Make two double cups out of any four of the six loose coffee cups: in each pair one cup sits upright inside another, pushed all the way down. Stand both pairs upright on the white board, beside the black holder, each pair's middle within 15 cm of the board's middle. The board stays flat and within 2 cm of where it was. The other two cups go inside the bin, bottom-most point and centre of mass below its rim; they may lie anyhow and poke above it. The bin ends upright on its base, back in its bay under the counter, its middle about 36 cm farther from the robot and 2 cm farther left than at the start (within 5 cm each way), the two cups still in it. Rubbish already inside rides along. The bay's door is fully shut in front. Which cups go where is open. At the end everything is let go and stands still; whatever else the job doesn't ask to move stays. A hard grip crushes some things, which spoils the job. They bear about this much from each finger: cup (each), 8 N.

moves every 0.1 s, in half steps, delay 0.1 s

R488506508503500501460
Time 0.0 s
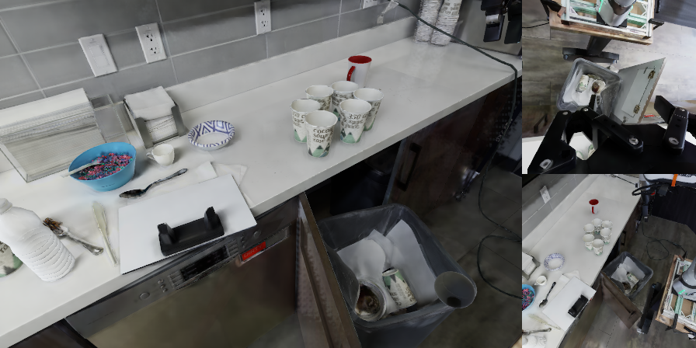C540 R601545375497593463418476447088e633483287

R477512515507500503460
R446528535515502505460
R421542551523502506468
R389556568530504509477
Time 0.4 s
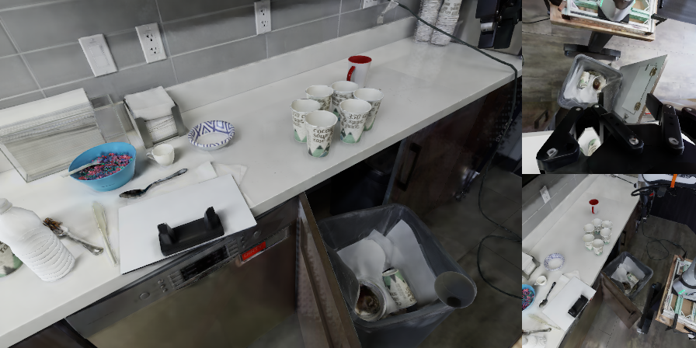C540 R599547379497594467419478446062e632483288

R370566578534504511486
R358572583537506512495
R356574587539506513500
R359574588538508514500
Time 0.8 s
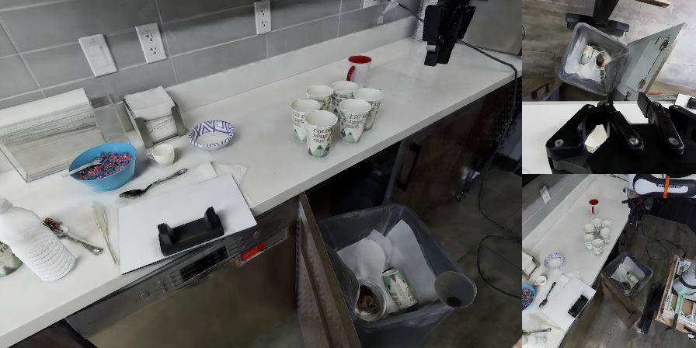C540 R578558392492599487420486442044e628483290

R359572588539508515500
R362570588539506515500
R360570589539506515500
R363570587538506514500
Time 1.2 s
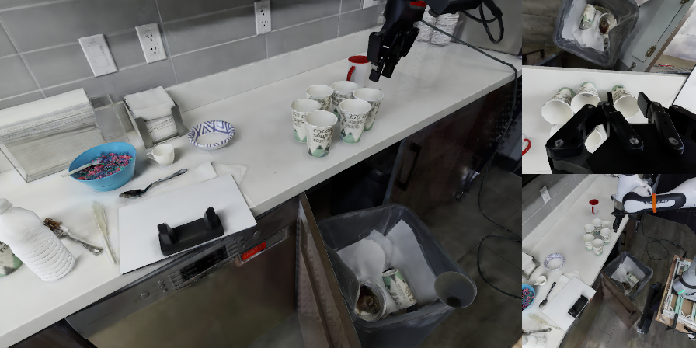C540 R559567404486599505419492441044e623484295

R368570586537506512500
R392574576534506509500
R412576567532504508500
R441578548522504505500
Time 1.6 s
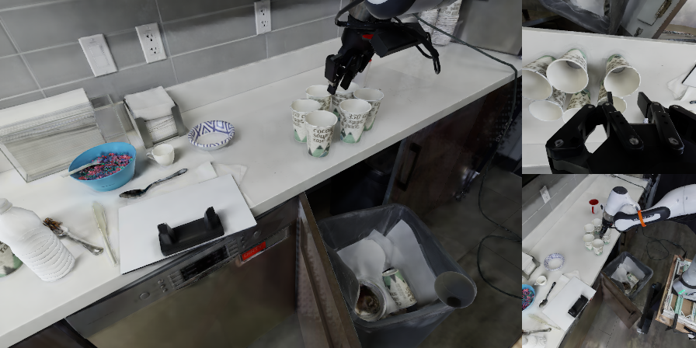C540 R538580417479595525419498442044e615488303

R461578535514504503500
R479566523507502500500
R487554516
R493530512
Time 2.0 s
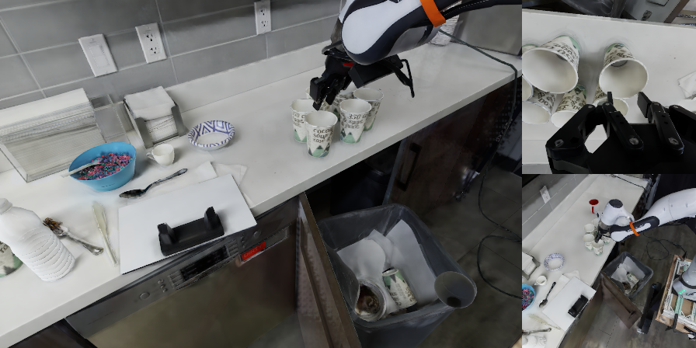C540 R534591420479593529418499442044e610490309

R495512508
R496500505
R496496505
R497496502
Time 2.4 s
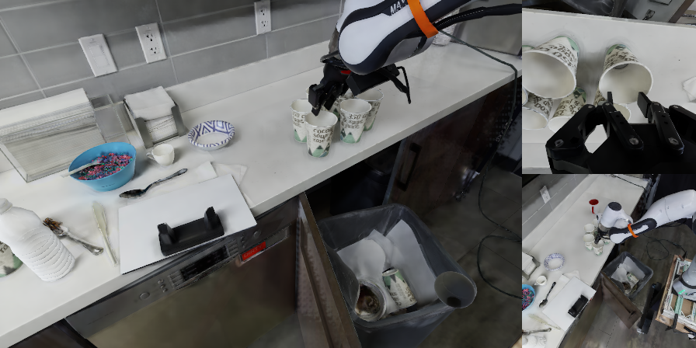C540 R534594421479593529418500442044e608492310

R497496502
hold
hold
hold
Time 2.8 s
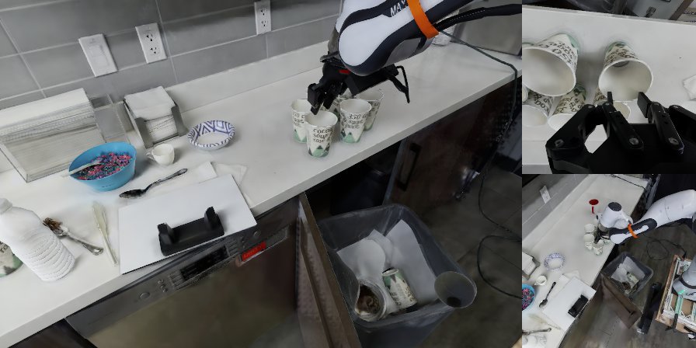C540 R533593421479593531418500443044e608492310

hold
hold
R503508493500500500488
R507516488500500500487
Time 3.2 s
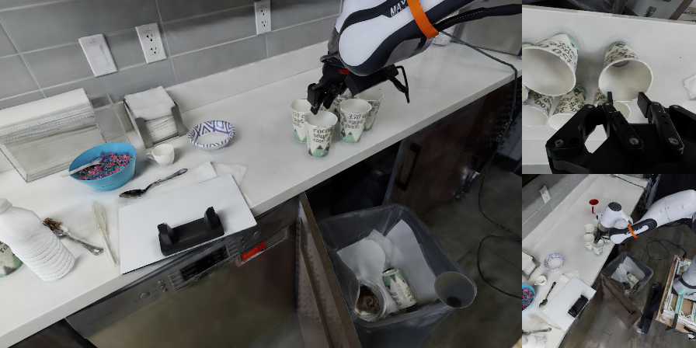C540 R533593421479593531418500443042e608492310

R506526487500500500490
R507532488
R503532491
R502532496
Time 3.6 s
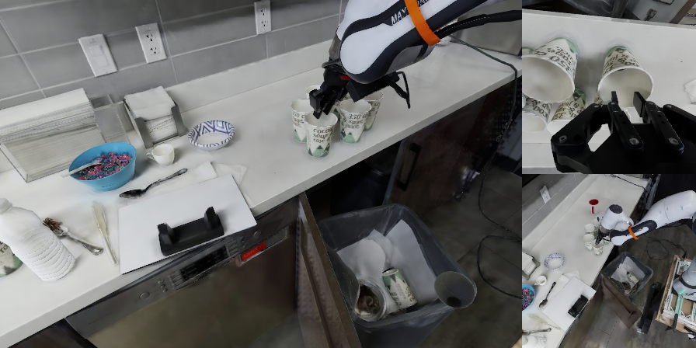C540 R534597420479593531418500443031e608492310

R500524500
R498514501
R498508501
hold
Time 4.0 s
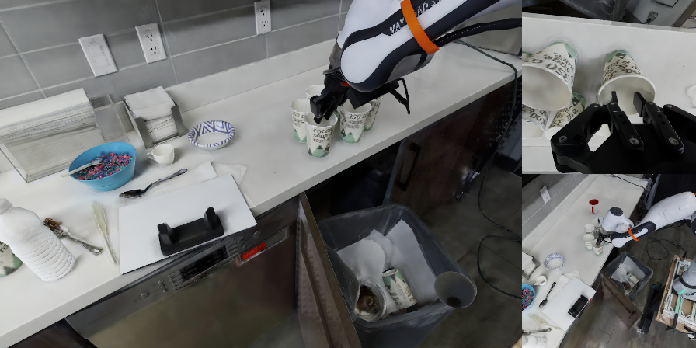C540 R534600419479593531418500443031e608492311

hold
hold
R498502501500500500521
R498502501500500500521
R498502501500500500518
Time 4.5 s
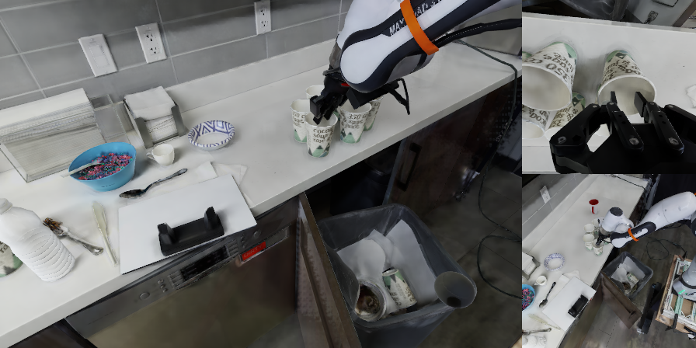C540 R534600419479593531418500443038e608492311

R500502500500500500510
R501500502
hold
hold
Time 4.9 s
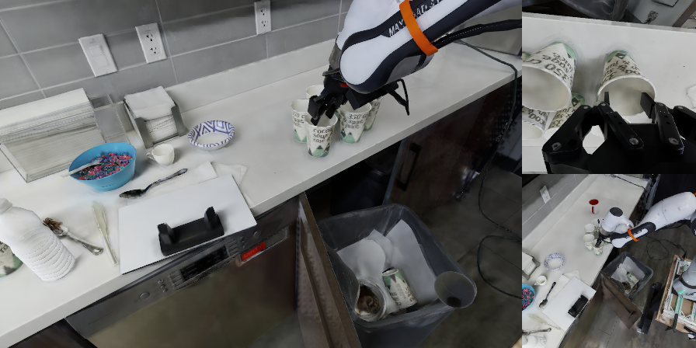C540 R534600419479593531418500443052e607492312

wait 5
R498510501
R498520501
R498534501
R498542501
R497546499
R497544499
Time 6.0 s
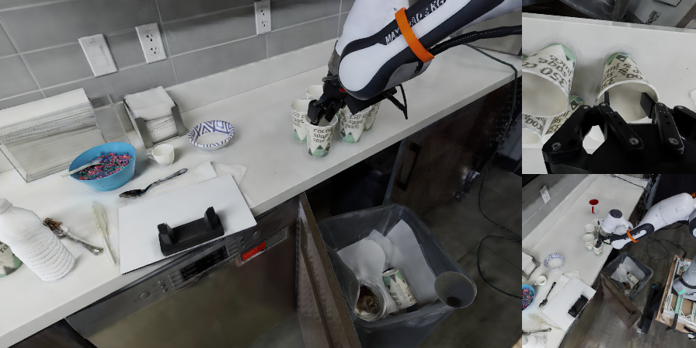C540 R534604420479593531418501443052e606493313

R498530497
R501524494
R503524493
R503522493
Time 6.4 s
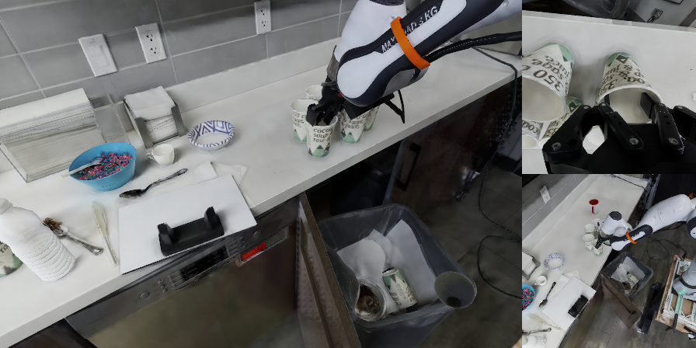C540 R533606420479592532418501443052e605494314

R503522493
R503520493
R503520493
R503520493
R503518493
R503518493
R503518493
R503518493
R503498493
R503480493
R501440494
R499400496
R498386497
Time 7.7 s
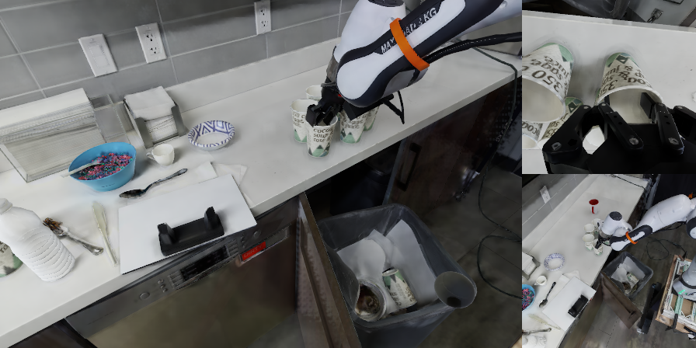C540 R533605420479592532418501442052e606494314

R499384496
R501416494
R503448493
R504472495
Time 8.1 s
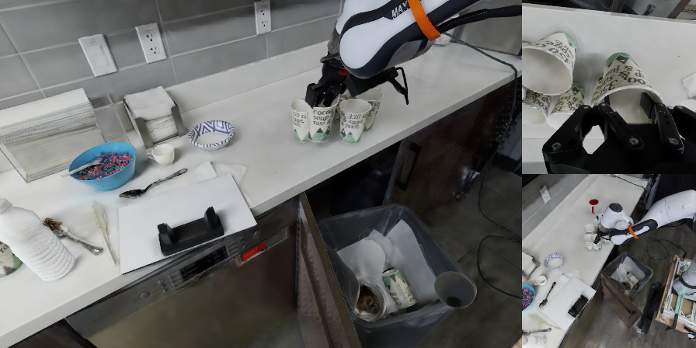C540 R532592421478592532418500443052e609491310

R504482495
R502484496
R501482497
R502484499
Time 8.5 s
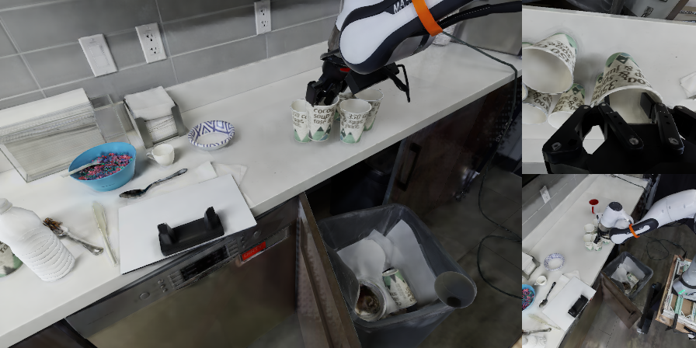C540 R532591420478593531418500443052e609491309

R503488501
R504494499
hold
hold
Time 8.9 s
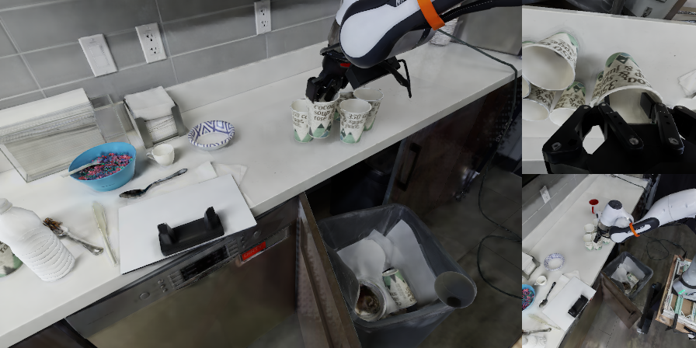C540 R533589420479593531418500443052e610490308

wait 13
R487500494501498502500
R472500487501496502500
R441500469501490502500
R414500453501486502500
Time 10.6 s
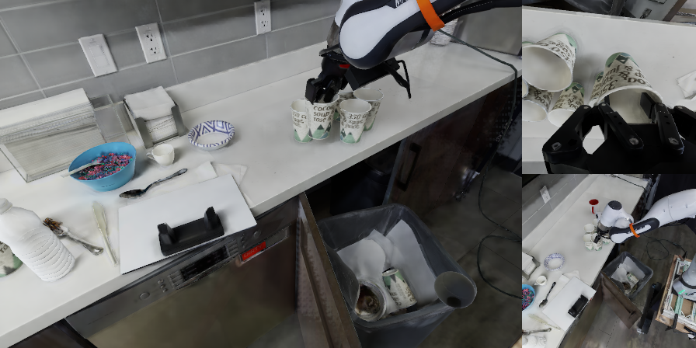C540 R531589419479593530419500442052e609490308

R381498435501482502500
R358498426501478502500
R344498423501476502500
R339498426498474501500
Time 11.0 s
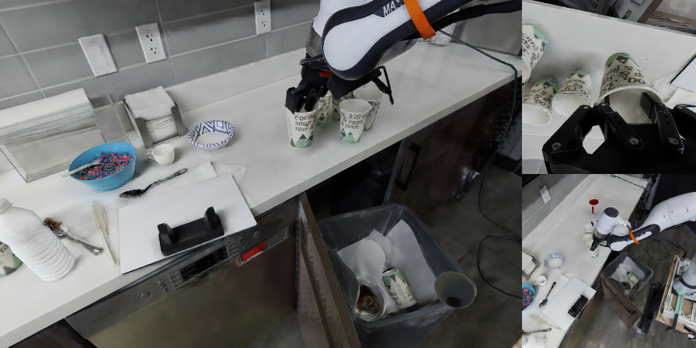C540 R516589407476593528425500434052e606491306

R339500429498476501500
R341500432500476500500
R339500433499476498500
R338500431499476498500
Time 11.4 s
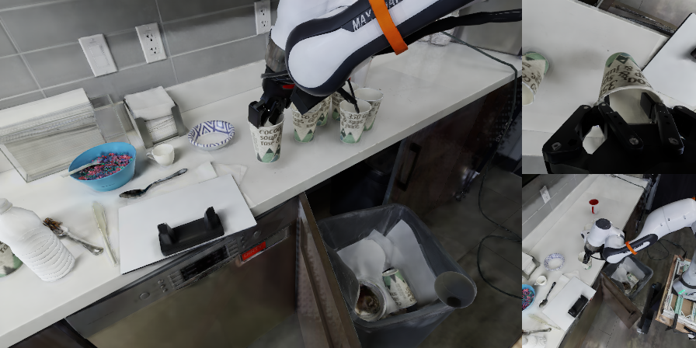C540 R493589393471592525434500425052e599493306

R335500431497476499500
R333500430497474499500
R331502431497474499500
R331502431500474500500
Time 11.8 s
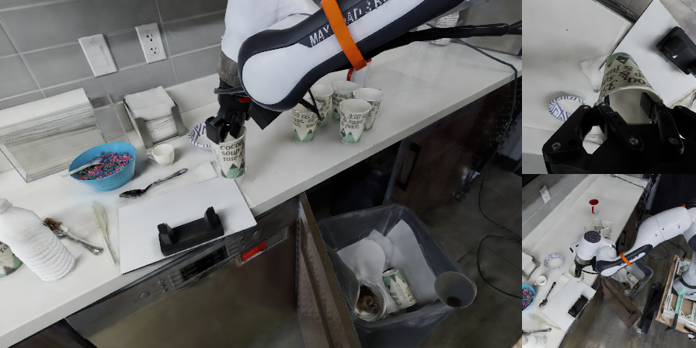C540 R471588379469593521445500417052e590499307

R342502441500478500500
R353504448498480501500
R381514463497484499500
R402524478497486499500
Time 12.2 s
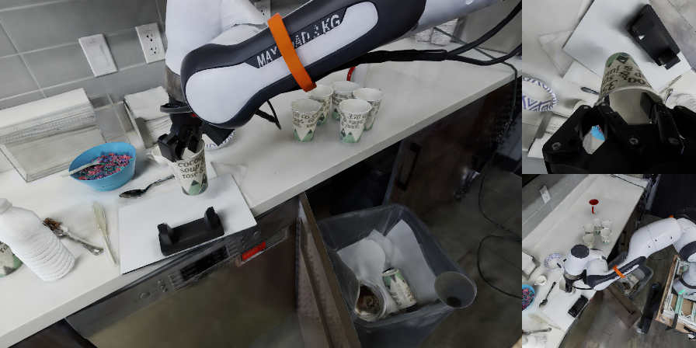C540 R450589367467593518455501411052e580507308

R432548494498490501500
R452570503498494501500
R469574508
R473568510
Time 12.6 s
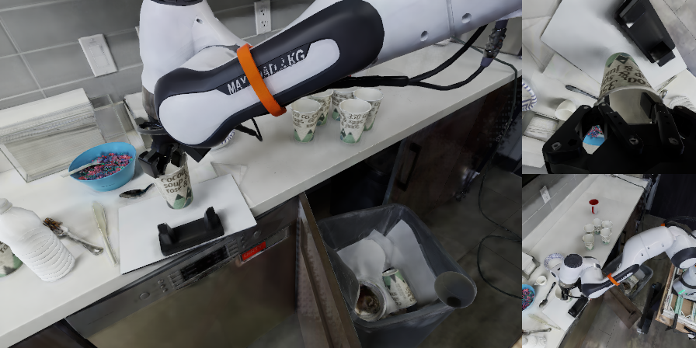C540 R443596363468593516458501409052e573514309

R475550509
R478538510499498506500
R479520509499498506500
R480508510
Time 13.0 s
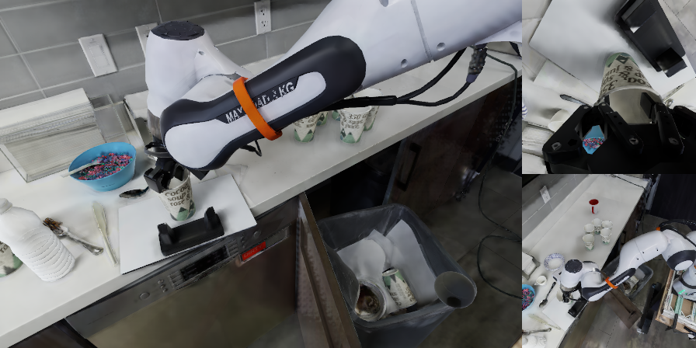C540 R442605364468594515459501409052e571518310

R482500509
R482500509
R482500509501498504487
R482500509501498504487
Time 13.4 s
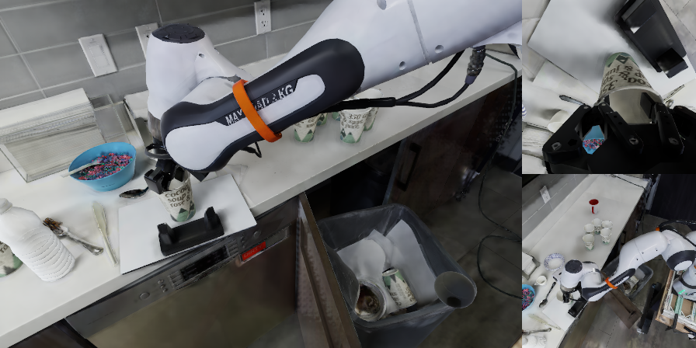C540 R442605364468594515459501409051e570518310

R484502508501498504489
R487502506
R493502504
R500500500500500500500
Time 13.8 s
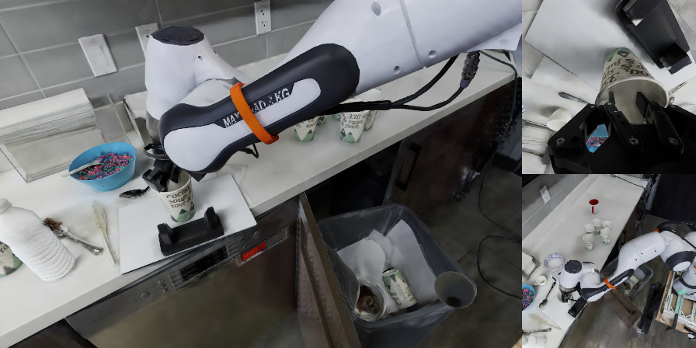C540 R440605365466593516459501409039e570520311

R500500500
hold
hold
hold
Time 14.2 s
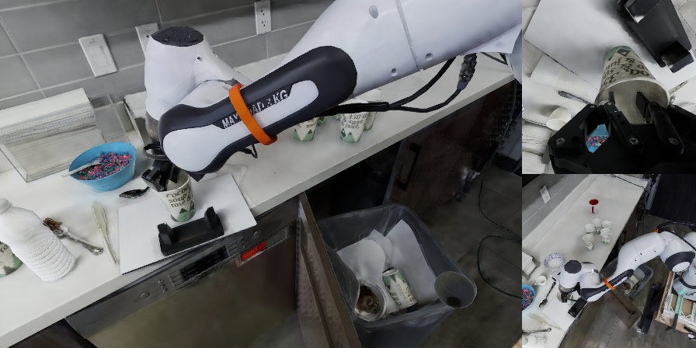C540 R439606365466593516459501409039e569520311

R503500498
R503500498
R501484497500500500485
R499470498500500500485
R499444498500500500488
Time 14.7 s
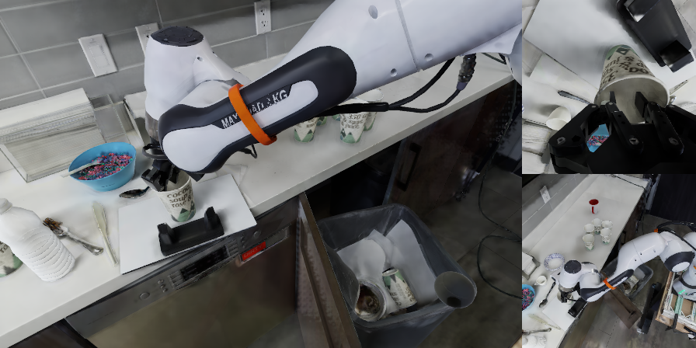C540 R439605365466593516459500409032e569520311

R502424499
R513410501
R521402503
R541420516498504494516
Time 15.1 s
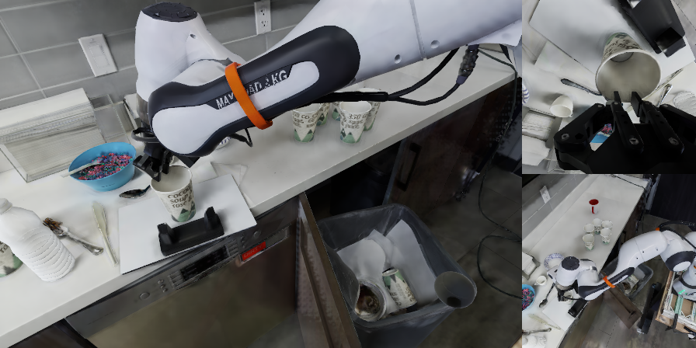C540 R437595366464592517459501409024e570519311

R558440527497508495516
R586468551497512495513
R613488570497518495500
R641502587494522494500
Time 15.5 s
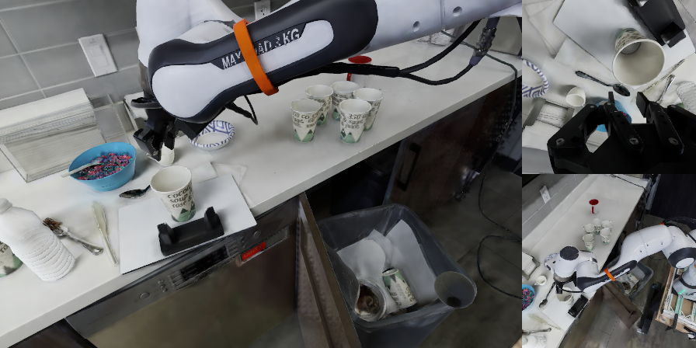C540 R442586373465592519455501411040e574515311

R656502596495526496500
R664500598494526499500
R665498595496526501500
R666498592496526501500
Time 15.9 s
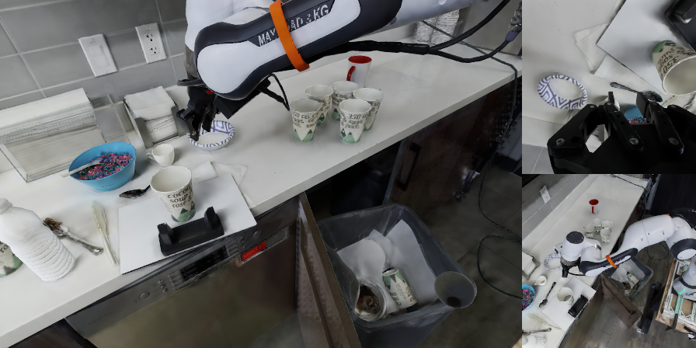C540 R461587391470593523445502417040e581509315

R665498591497526502500
R663498589497526502500
R661500589497526502500
R659500590495526503500
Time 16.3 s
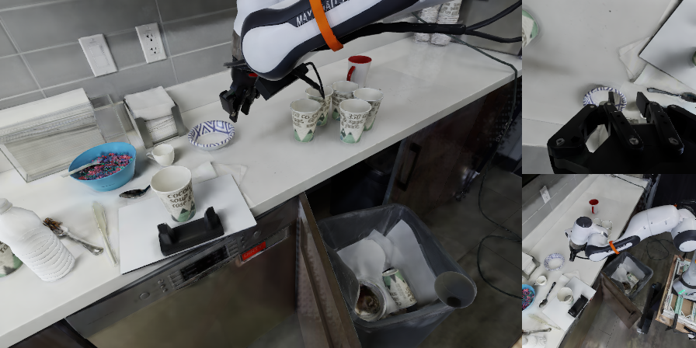C540 R482587410474593527434503425040e589504317

R655500590495526503500
R652498590496526505500
R647498590498526504500
R630502578498524504500
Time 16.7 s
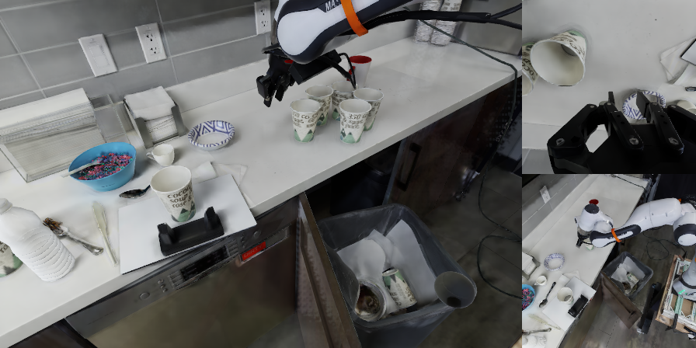C540 R504587427478593529424502435040e595503320

R614504564498520504500
R582520542498514504500
R560538525498510504500
R535548510498506504500
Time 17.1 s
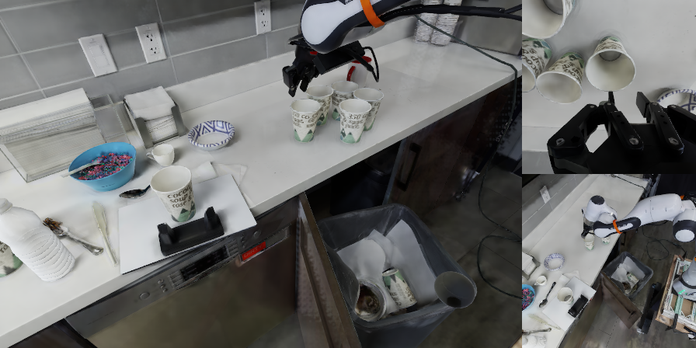C540 R520588439481593532418503442040e599503323

R522554500499504506500
R514540496499502506500
R513522494
R513508494
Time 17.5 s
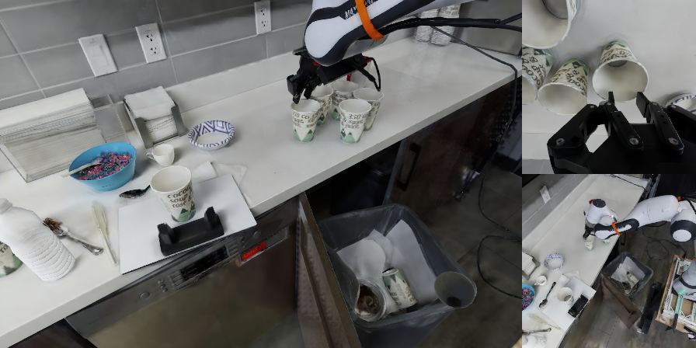C540 R523595441481593532418502443040e598504325

R513500494
R512498492
R512498492
R512500492
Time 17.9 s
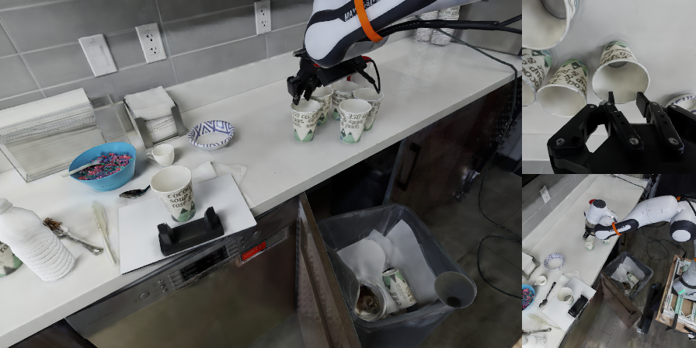C540 R523596441480593532417501444040e598504325

R511498491
R508496490
R503494491
R500496493
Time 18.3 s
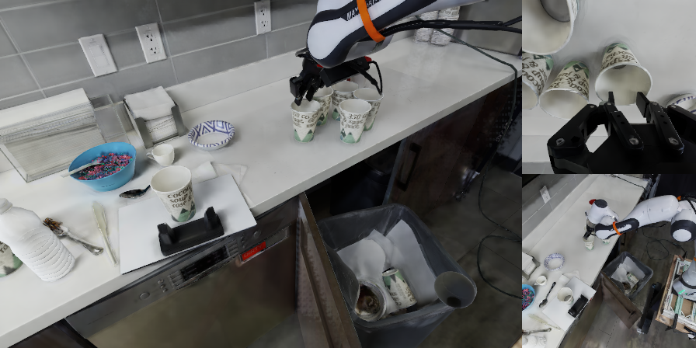C540 R524596441479593531417500444040e599504325

R499498496
hold
hold
R497502502
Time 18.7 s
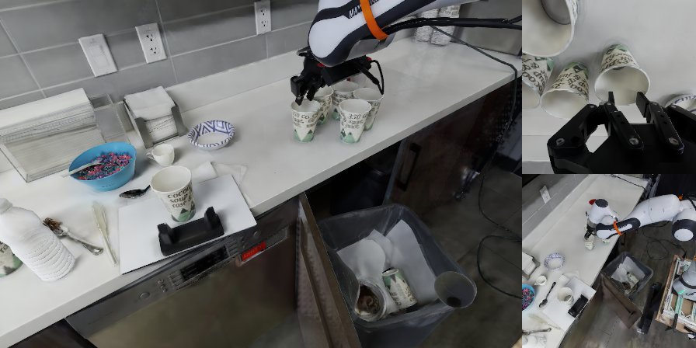C540 R524595440479593531417500444040e599503324

R498502504
R498500504
R498500504
R498502504
R498502504
R498502504
R498502504
R498502504
R498502504
R498502504
R501516504
R501532504
R502546506
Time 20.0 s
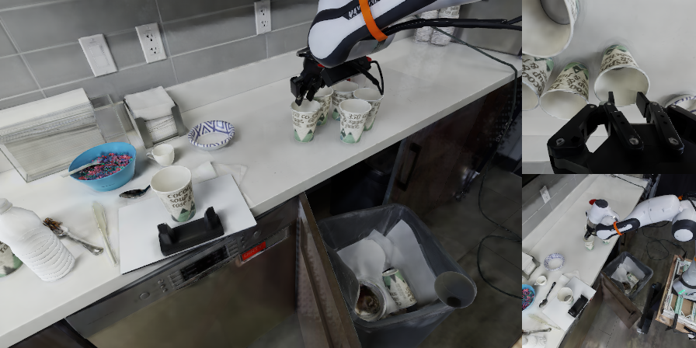C540 R524596440479593531417500444040e599503324

R503554505498502501500
R504540502
R506524501
R504506499500500500513
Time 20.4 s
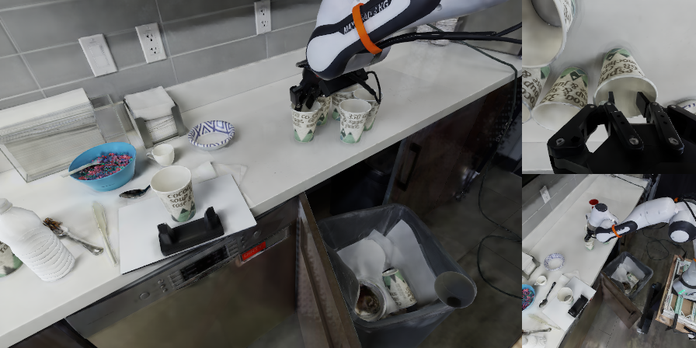C540 R524603441479593531417500445040e597505326

R505498497500500500513
R505496497500498500511
R505496497
R505496497
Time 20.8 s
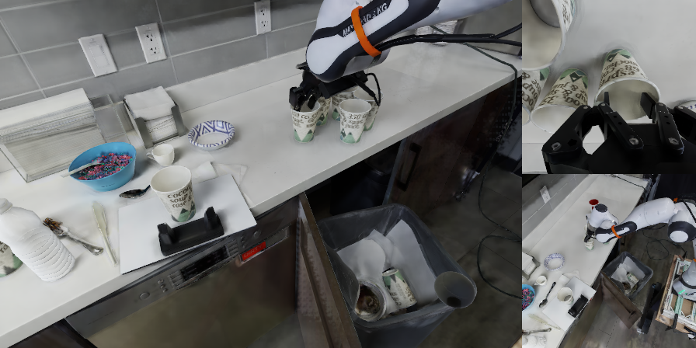C540 R524604441479593531417500445053e597506326

R505498497
R505496497
R505496497
R502498496
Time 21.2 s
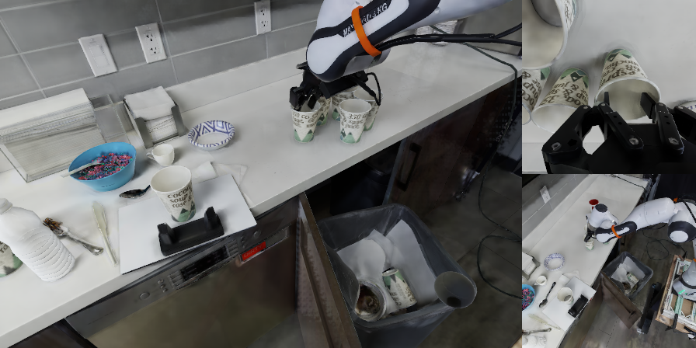C540 R525603441479593531417500444053e597506326

R501498494
R500500493
R498508494
R498518497
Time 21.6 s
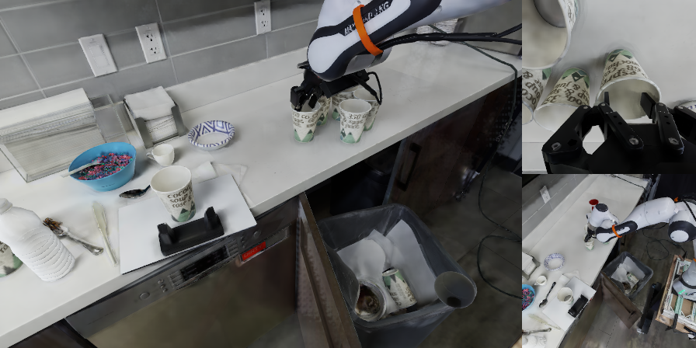C540 R525603441479593531417500444053e598506326

R499526498
R498532501
R496534505
R496538505
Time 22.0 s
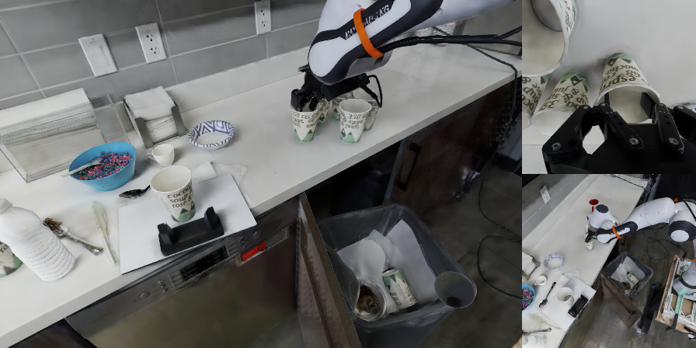C540 R525605440479593531417500444053e598505326

R496538505
R497536502
R497536502
R497534502
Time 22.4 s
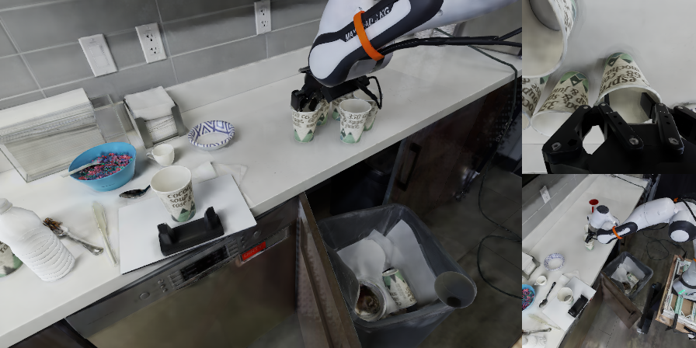C540 R525605440479592532417500444053e598505326

R497522502
R497510502
R497482502
R498452504
R497424502
R497398502
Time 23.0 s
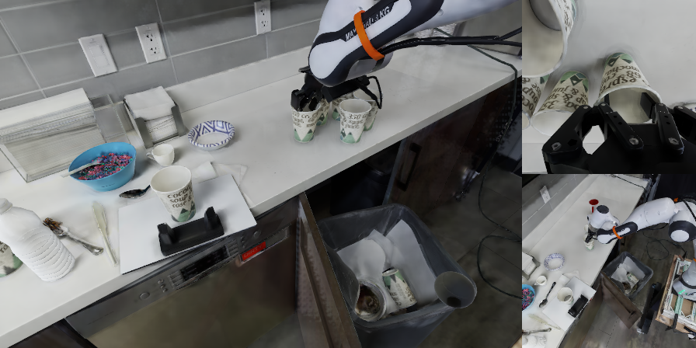C540 R525603440479592532417500444053e598504325

R498402504
R499418503
R502450503
R502474506
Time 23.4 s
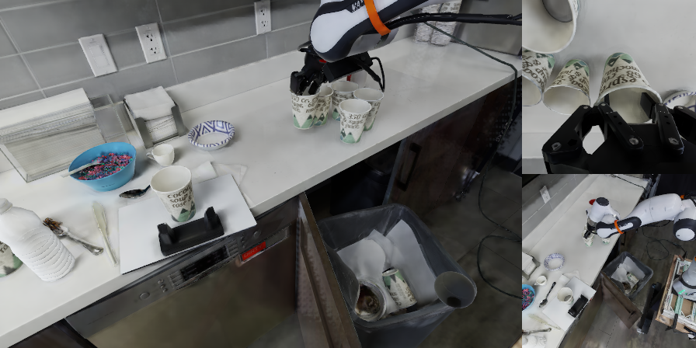C540 R525592440478592532417499444053e600502323

R502488506
R503490508
R501490509
R501490509
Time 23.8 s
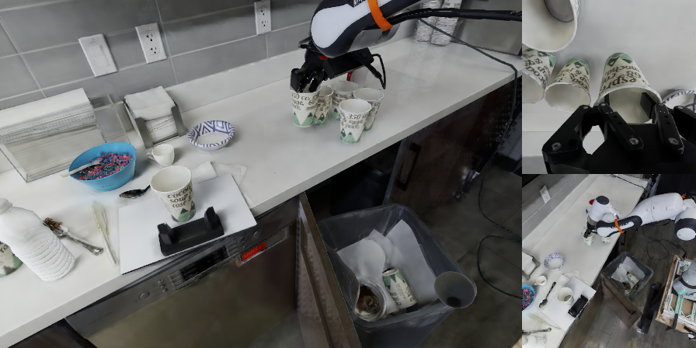C540 R525591440478592531417499444053e601501322

R501490509
R499492510
R501498509
R500502507
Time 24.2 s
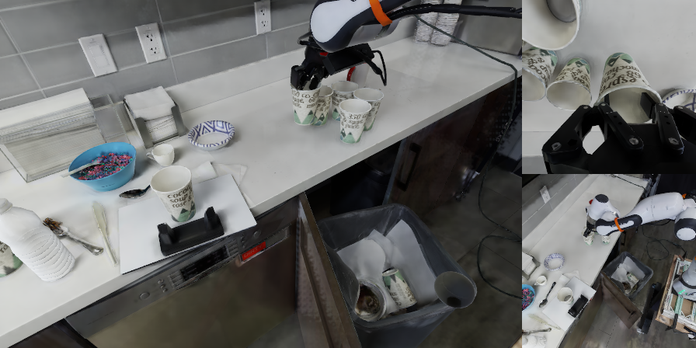C540 R525589440478593530417499444052e601501323

R499506506
R498506504
hold
hold
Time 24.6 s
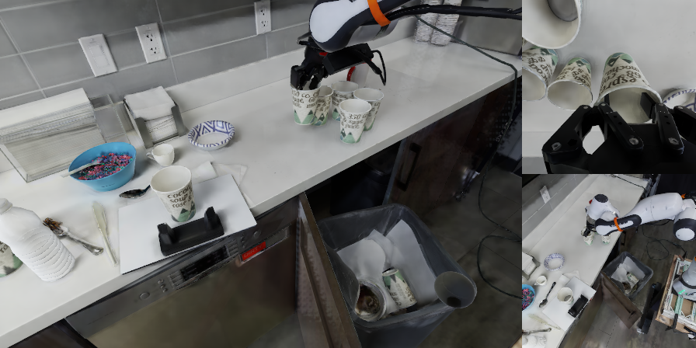C540 R525590441479593530417499444052e600502323

hold
hold
hold
hold
